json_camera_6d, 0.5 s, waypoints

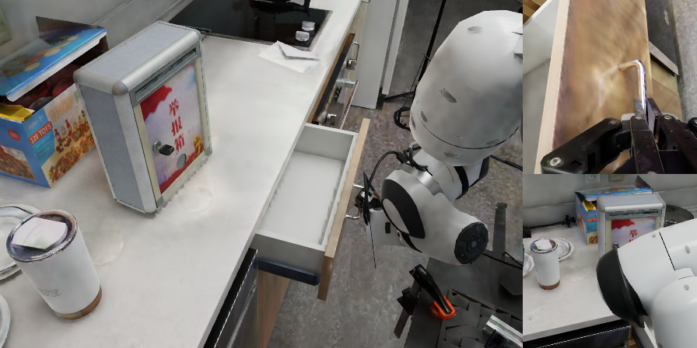R 229 70 987, -26 -11 96, 71 65 27, 9. Camera 808, 0 -73 -68
{"arm": {"position": [0.229, 0.070, 0.987], "rotation": [0.649, -0.756, 0.092, 0.714, 0.646, 0.270], "gripper": 0.009}}

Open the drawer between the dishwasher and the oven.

{"arm": {"position": [0.246, 0.075, 0.981], "rotation": [0.645, -0.759, 0.086, 0.722, 0.643, 0.255], "gripper": 0.000}}
